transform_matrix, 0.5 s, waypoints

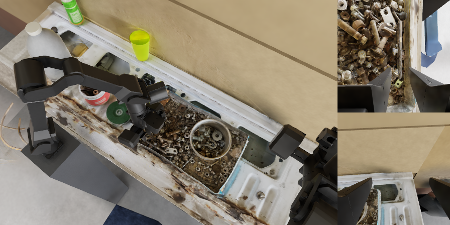R 356 -311 389, 79 1 -62, 0 -100 -1, 86. L 227 91 65, -17 -32 -93, -97 -9 21, 25. Camera 42 -146 914, 33 24 -91, 60 -80 0
right matrix: 0.617 0.000 0.787 0.356 -0.008 -1.000 0.006 -0.311 0.787 -0.010 -0.617 0.389; gripper: 0.086
left matrix: 0.151 -0.974 -0.171 0.227 -0.942 -0.089 -0.324 0.091 0.301 0.210 -0.930 0.065; gripper: 0.025

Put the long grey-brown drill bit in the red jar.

left matrix: 0.156 -0.970 -0.186 0.222 -0.941 -0.089 -0.326 0.080 0.300 0.226 -0.927 0.037; gripper: 0.019
